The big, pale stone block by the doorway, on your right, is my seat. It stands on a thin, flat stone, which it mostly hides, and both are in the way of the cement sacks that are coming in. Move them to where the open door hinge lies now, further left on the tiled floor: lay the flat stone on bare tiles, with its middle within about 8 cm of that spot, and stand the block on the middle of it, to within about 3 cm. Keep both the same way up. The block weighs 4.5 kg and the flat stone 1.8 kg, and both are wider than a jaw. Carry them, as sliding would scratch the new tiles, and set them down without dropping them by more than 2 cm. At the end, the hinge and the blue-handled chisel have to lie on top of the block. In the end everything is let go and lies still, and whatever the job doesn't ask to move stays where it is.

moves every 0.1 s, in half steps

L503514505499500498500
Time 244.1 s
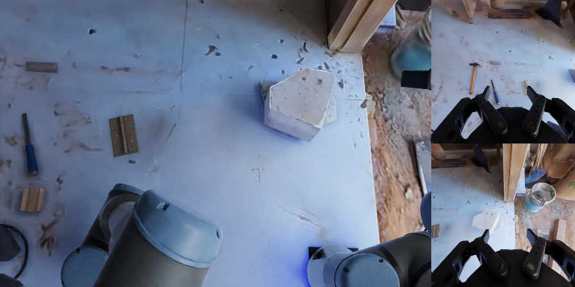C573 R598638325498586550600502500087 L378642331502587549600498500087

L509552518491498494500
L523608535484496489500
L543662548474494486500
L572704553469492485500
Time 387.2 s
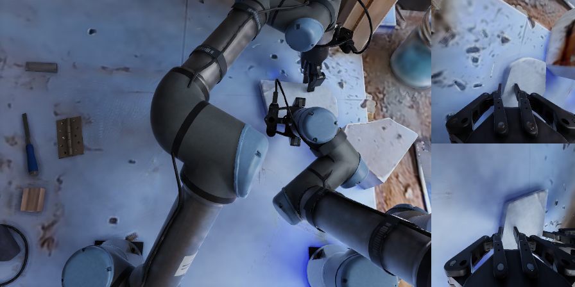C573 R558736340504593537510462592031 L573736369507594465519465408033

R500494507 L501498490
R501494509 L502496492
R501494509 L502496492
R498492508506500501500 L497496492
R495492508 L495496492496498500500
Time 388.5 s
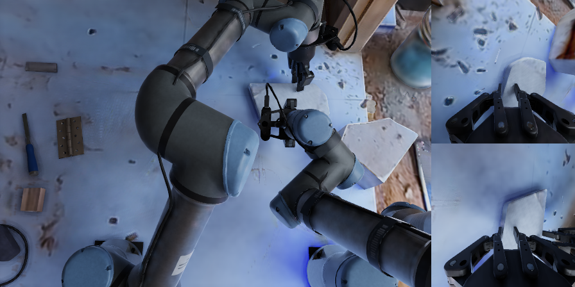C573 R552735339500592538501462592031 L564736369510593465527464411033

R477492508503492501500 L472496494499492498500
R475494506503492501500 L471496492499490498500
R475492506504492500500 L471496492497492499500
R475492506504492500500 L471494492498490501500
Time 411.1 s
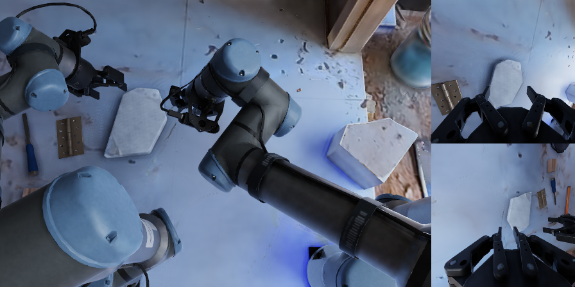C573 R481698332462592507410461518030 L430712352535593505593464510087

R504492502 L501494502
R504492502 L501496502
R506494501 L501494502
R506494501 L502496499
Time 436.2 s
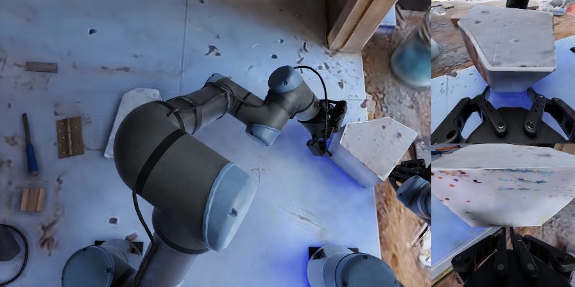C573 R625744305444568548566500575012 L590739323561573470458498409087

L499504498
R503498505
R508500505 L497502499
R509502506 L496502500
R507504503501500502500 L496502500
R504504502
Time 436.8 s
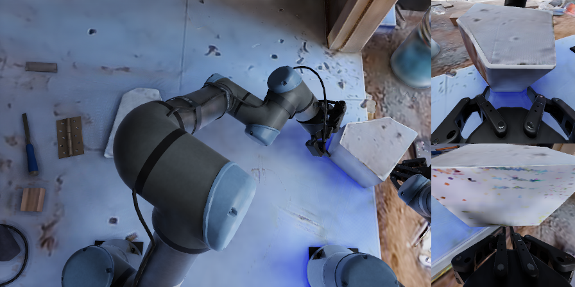C573 R627744306444567549566500575012 L590739323561573470458497409087

R503504501 L499500503
R501506502 L498500501501502502500
R499506503 L498502501
R499506503 L499502503504502502500
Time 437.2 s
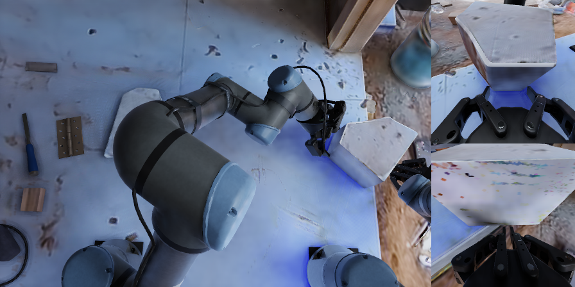C573 R627745306444567549566500575012 L589740323560574469457497410087

R498506501
R498504501
R498504501 L501498502501500502500
R497504502
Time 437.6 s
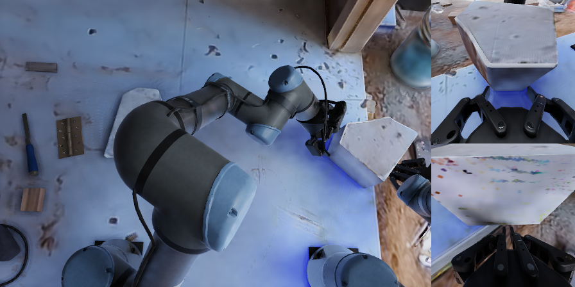C573 R627746307444567549566500575012 L590740323560575470457498410087

R497506502 L498500501502500503500
R495504503
R497504502 L498500501504500502500
R497504502 L500502500
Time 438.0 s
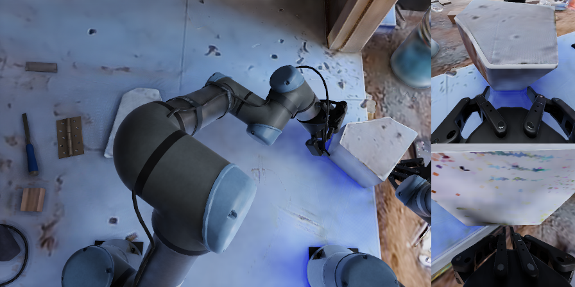C573 R627747307444567549566500575012 L589740324559576471457499410087

R497506502 L500502500502502503500
R497504502
hold
hold
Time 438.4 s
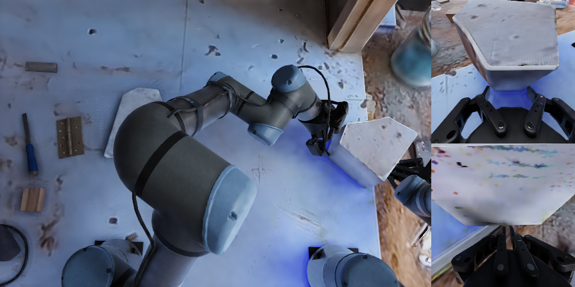C573 R626747307444567549566500575012 L589740323558576471456499410087

hold
hold
R498502501 L497502499
R497502502 L498502501502500503500
R497504502
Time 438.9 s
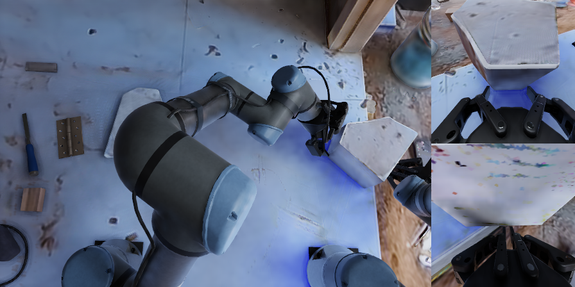C573 R626747307444567549566500575012 L589740324557577471456499410087

R497502502 L498500501505500504500
R497504502
R494502502 L497498502505500504500
R495502503 L499500503
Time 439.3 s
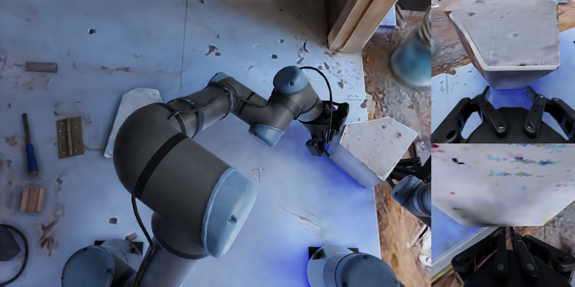C573 R625748308444567549566500575012 L589740324555579473456500410087

R495500503 L501498502
R498500504 L503498501
R498500504 L502500499
L502500499
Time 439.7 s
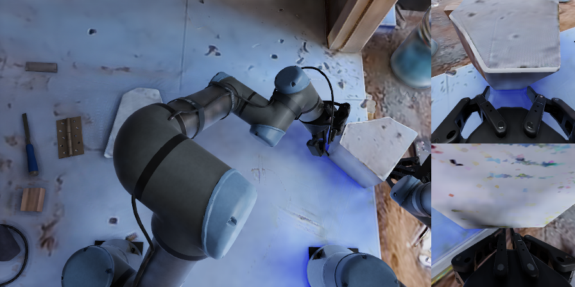C573 R624748308444567549566500575012 L589740324555579473456500410087

R497500502 L503500498
R498498501
R498496501
R500496500
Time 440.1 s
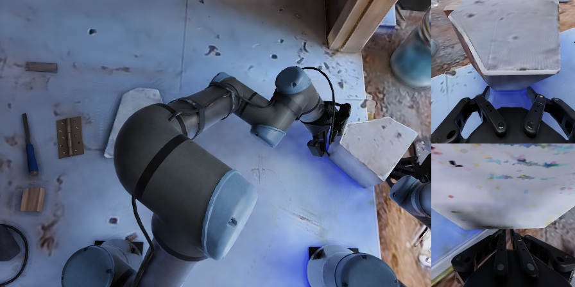C573 R624748308444567549566500575012 L589740323555579473456500410087

R501494502
R501496502
R501494502
R501496502
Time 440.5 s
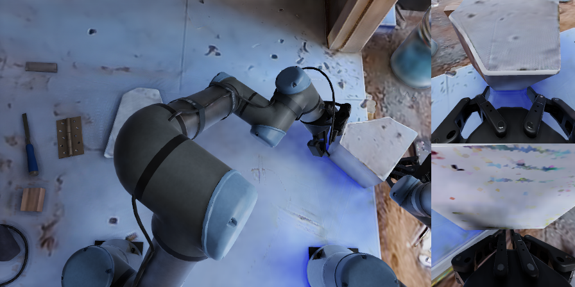C573 R624747308444567549566500575012 L590740323555579474456500410087

R501494502
R501494502
R501494502
R500500500
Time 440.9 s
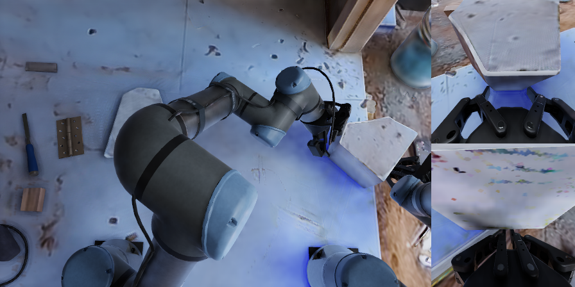C573 R624747308444567548566501575012 L590740323555579474456500410087

hold
R502502499
hold
hold
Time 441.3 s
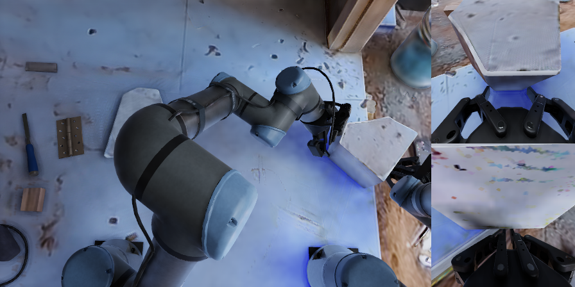C573 R624747308444567549566500576012 L590740323555579473456500410087

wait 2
R500498500 L502500499
hold
L503498498
R499498503 L503498498
L505498497
R499496503 L505498497
R499496503 L505498497
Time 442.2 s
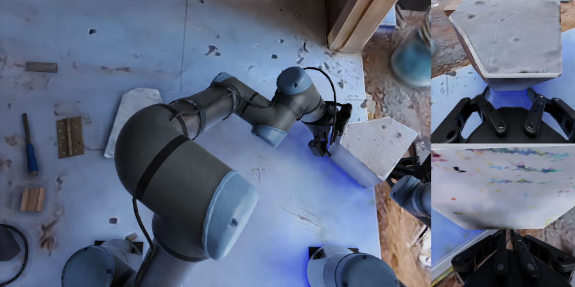C573 R624747308444567549566500575012 L590740323555579474457500410087

R499496503 L504498495
R498496504 L504498495
R498496504 L504498495
R498496504 L504498495
R498496504 L504498495
R498496504 L504498495
R498496504 L504498495
R498496504 L504498495
R498496504 L504498495
R498496504 L504498495
R498496504 L504498495
R498496504 L504498495
R498496504 L504498495
R498496504 L504498495
R498496504 L504496495499502498500
R498496504 L504496495
R498494504504500502500 L504496495
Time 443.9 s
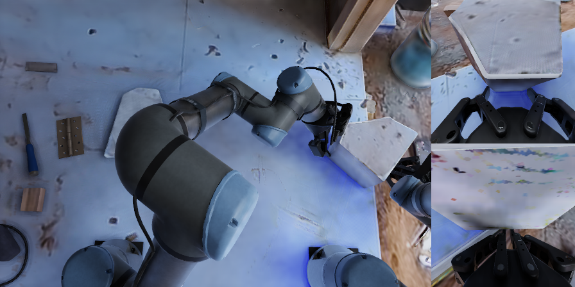C573 R624747308444567548566501575012 L590740323555579474456500410087

R498494504 L506496494
R498494504 L506494494
R496494505 L507494496501500497500
R496494505 L507494496
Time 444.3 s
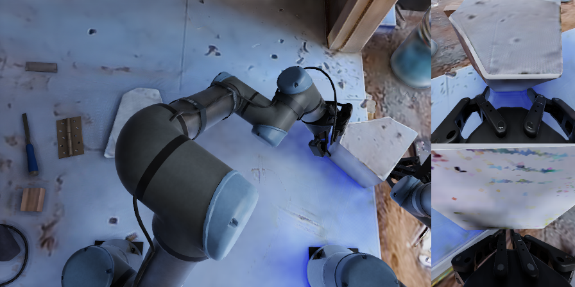C573 R624747308444567549566500575012 L590740323555579474457500410088

R496494505 L507492496
R496494505 L504492495
R496494505 L507492496
R496494505 L507492496
R496494505 L507490496
R496492505 L507490496
R496490505 L507488496
R496490505 L507488496
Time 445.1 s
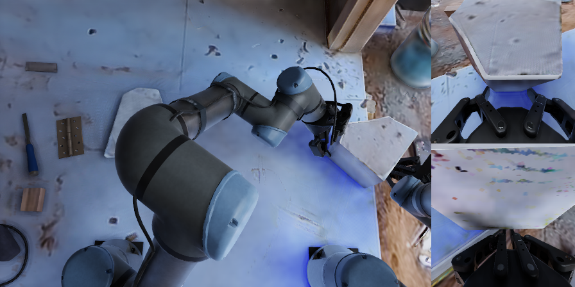C573 R624747308444567549566500575011 L590740323555579474457500410088

R496490505 L507486496
R497490507 L507486496
R497490507 L507486496
R497490507 L507486496
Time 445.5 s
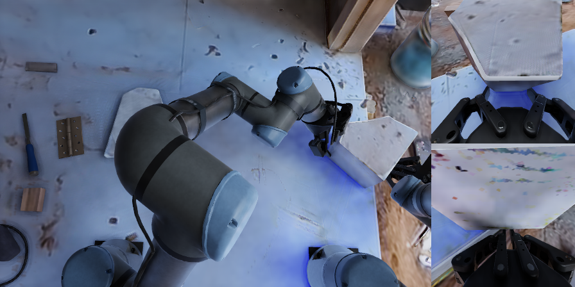C573 R624746308444567549566501575011 L590740323555579474457500410088

R497492507 L507486496
R497492507 L507486496
R499492506 L507488496
R499492506 L507488496
R499492506 L507488496
R497494507 L507488496
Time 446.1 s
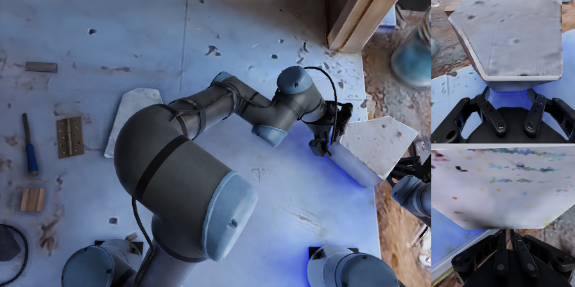C573 R624746308444567549566501575012 L590739323555579474457500410088

R497494507 L507488496
R499494506 L507488496
R498494504 L507488496
R496494505 L507488496
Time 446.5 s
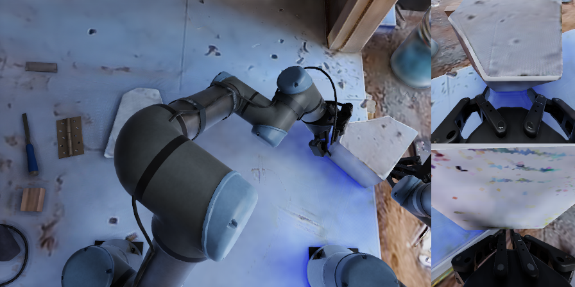C573 R624746308444567549566500575012 L590739323555579474457500410088

R496494505 L507488496
R498492504 L506488498
R498492504 L506486498500502496500
R498490504 L506486498498502494500
R498488504 L506486498498502494500
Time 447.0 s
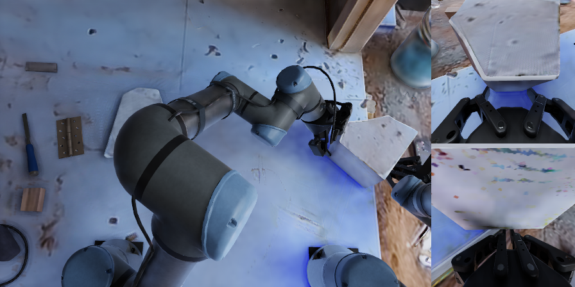C573 R624746308444567549566500575012 L590739324556579473456500410088

R498488504 L506488498
R498488504 L506488498500500496500
R498488504 L505488497
R499488506 L506488498
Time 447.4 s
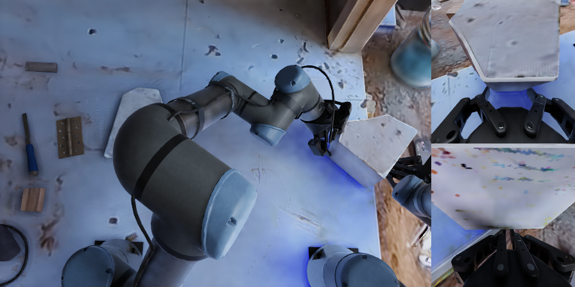C573 R624745308444567549566500575012 L590739324556578473457500410088

R499490506 L506488498500502496500
R499492506 L506488498
R498494504 L506488498
R499494506 L505490497
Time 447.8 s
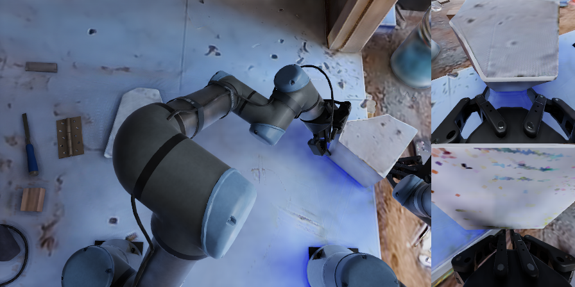C573 R624744308444567549566501575012 L590739324557577472456500410088

R499494506 L505490497
R499494506 L506490498
R499494506 L506490498
R499494506 L506490498
R499494506 L506490498
R499494506 L506490498500500496495
R499492506 L506490498500500496495
R499492506 L506490498500500496495
R498490504 L506490498
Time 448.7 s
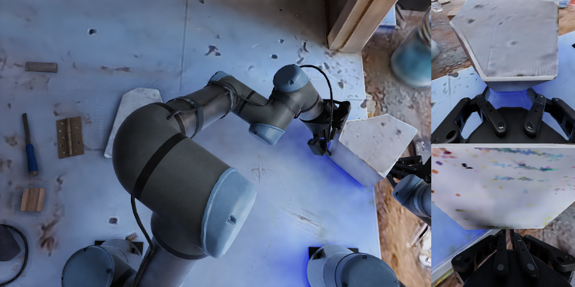C573 R624744308444567549566500575012 L590738324558577472457500410088

R498490504 L506490498500502496490
R498488504 L508490497497502495490
R498490504 L507490496497502495490
R499488506 L507490496
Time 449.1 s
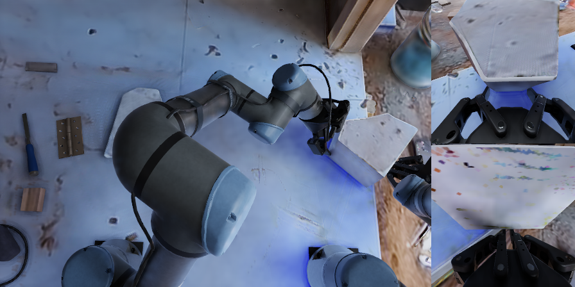C573 R624743308444567549566500575012 L590738324558576471456499410087

R497488507 L507488496498500494490
R497490507 L507488496498500494490
R496490505 L507488496498500494490
R498490504 L507490496
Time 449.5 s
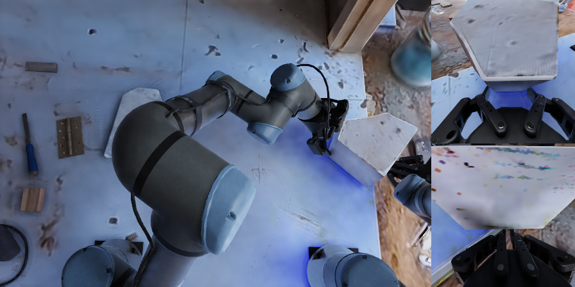C573 R624743308444567549566500575012 L590738324559575471457499410087

R498488504 L507490496498502494490
R498490504 L507490496
R499492506 L508490497
R499494506 L508490497
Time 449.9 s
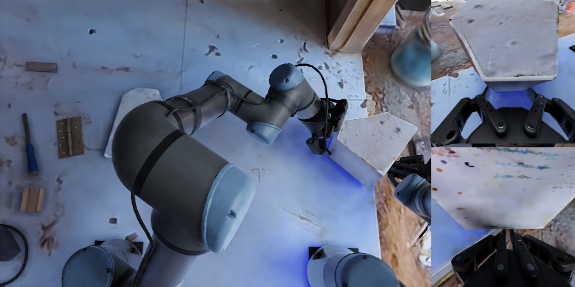C573 R624742308444567549566500575012 L590738324560574470456499410087

R499494506 L507490496
R499494506 L507490496
R499494506 L507490496
R499494506 L507490496
R498494504 L507490496
R498494504 L507490496
R498494504 L507490496
R498492504 L508488497
R498492504 L508488497
R498490504 L508488497
R498490504 L508486497500500496490
R496488505 L508486497498500494490
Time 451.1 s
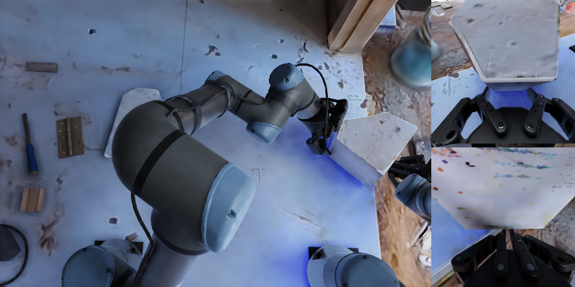C573 R624741308444567549566500575012 L590738324560574470456499410087

R496488505 L508484497498500494490
R496488505 L506484498498502494490
R498490504 L505486497
R498490504 L505486497
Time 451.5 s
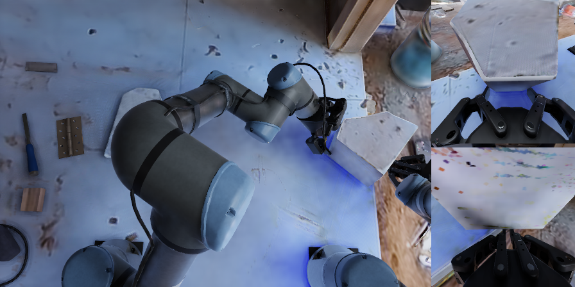C573 R624741308444567549566501575012 L590737324561572469456498410087

R499488506 L508486497500500496490
R499488506 L508486497
R499488506 L508484497497500495490
R498488504 L507484496
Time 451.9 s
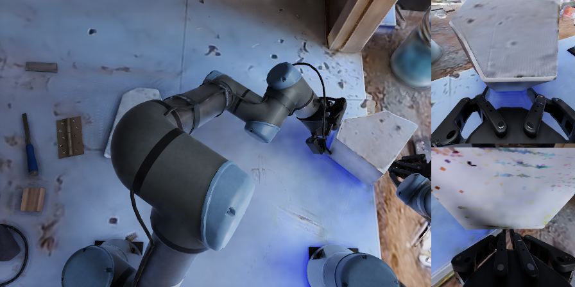C573 R624740308444567549566500575012 L590737324562572468457498410087

R498488504 L507484496
R498490504 L508486497
R499492506 L506486498
R499492506 L506486498
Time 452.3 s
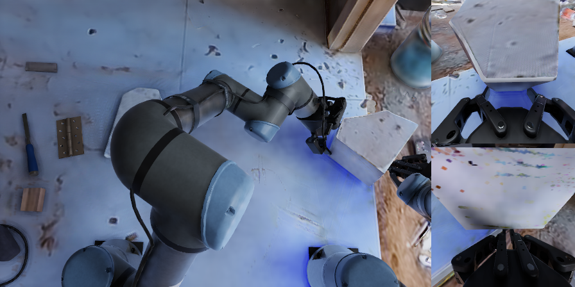C573 R624739308444567549566500575012 L590737324562571468457497410087

R499492506 L508486497
R499492506 L508486497
R499492506 L508486497
R499492506 L508486497
R499492506 L508486497
R498494504 L508486497
R498494504 L508486497
R498494504 L508486497
R497494507 L506486498
R495494508 L504486500
R491494513 L500486504
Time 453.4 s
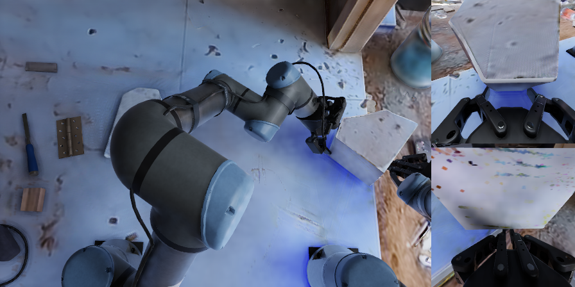C573 R624739308444567549566500575012 L590737324562571468457497410087

R490494514 L499486506
R486494519501498502500 L495486510
R486494519 L495486510501500494490
R484494522 L491486513
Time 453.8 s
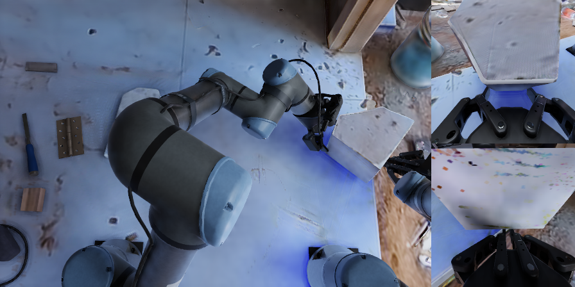C573 R622738310443567548565501576012 L588737326562571468457497410087

R500500500500500500500 L500500500500500500490
R500500500 L500500500
R503496498 L503500493
R502494499 L496498498
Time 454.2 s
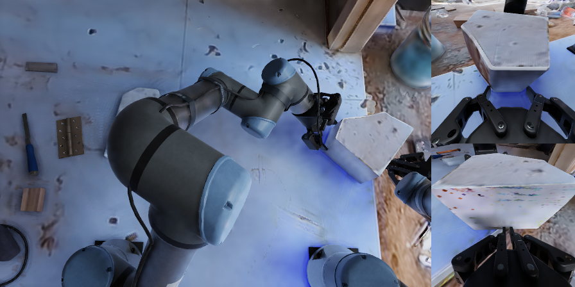C573 R623740309444567548566501575011 L587737327562572468457497410084

R511498491 L498498497
R508496495 L497498499
R507502496
hold
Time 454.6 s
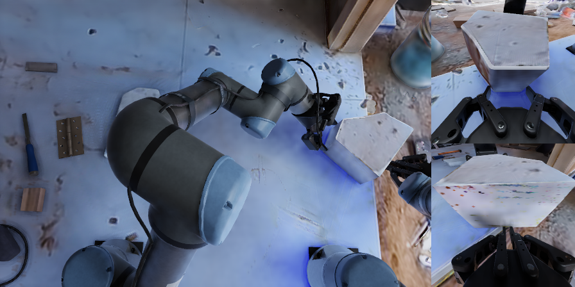C573 R625740308443566548565501576011 L587737326562571468457497410084

hold
R509504503499500498500 L498498501499500498514
R516506506 L497498502
R516508506499498498500 L497498502
R510512505 L497500499501500502500
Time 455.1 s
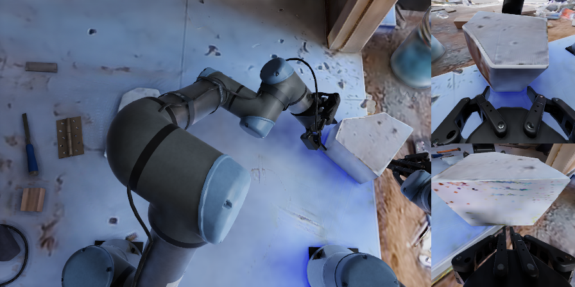C573 R627740309443567548565500576011 L587737327563571468457497410087

R508514505 L497502499502500503500
R506516506 L498504501
R506514506 L500502500504500502500
R506514506 L500502500504500502500
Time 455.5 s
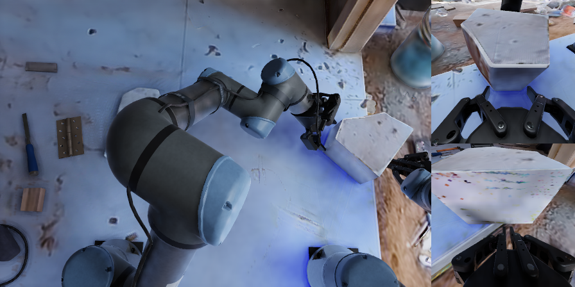C573 R628743310443567548565500576011 L587738327561573469457498410087

R505510504
R502510503 L500502500502500503500
R499510503
R497512502 L501500502502500503500
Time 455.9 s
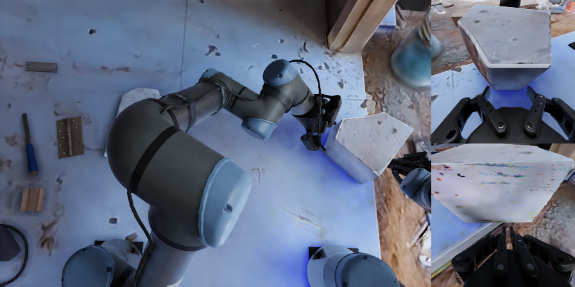C573 R628744311443567548565500576011 L586739327560574470457498410087

R497510502 L501500502
R496510500 L501500502502500503500
R497510499
R497508499 L498502501
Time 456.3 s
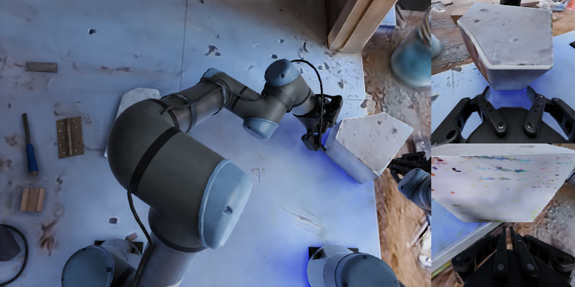C573 R628746311443567548565500576011 L587739327559575470457498410087

R497508499 L498502501503500501500
R498506501
R497508502 L498502501502500503500
R497506502 L500504500
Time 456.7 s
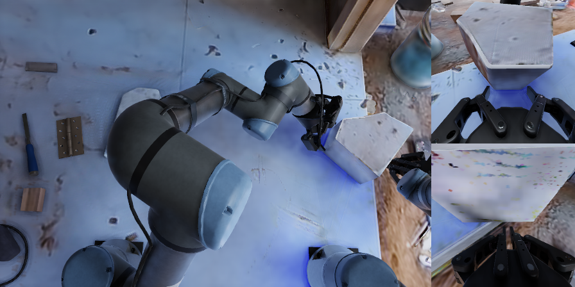C573 R628747311443567548565500576011 L586739327558576471457499410087

R495506503 L500504500502500503500
R494506502 L500504500504500502500
R494506502 L500506500
R496506500 L498504501502500503500
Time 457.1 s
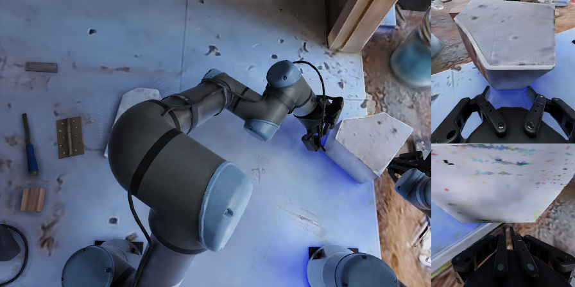C573 R627747312443567548565500576011 L586739327557577472457500410087

R496504500
R496506500 L498504501502500503500
R497504502
R498504501
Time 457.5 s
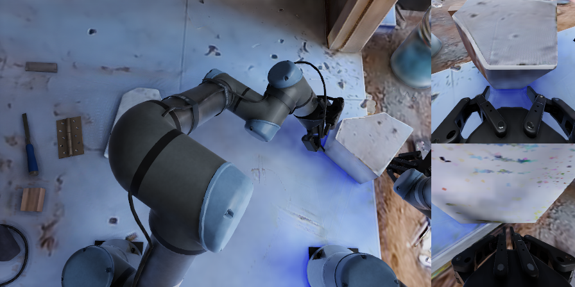C573 R627748312443567548565500576011 L586740327556578473457500410087

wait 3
R498500501 L500500500
R497500502 L502500499
R495500503 L503500498501500502500
R494502502
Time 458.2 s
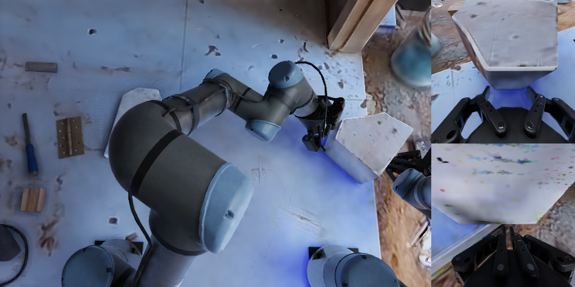C573 R626748313443567548565500576011 L586740327556578473457500410087

R494502502 L502502499
R494502502 L502502499
R495500503 L502502499501498502500
R496500500
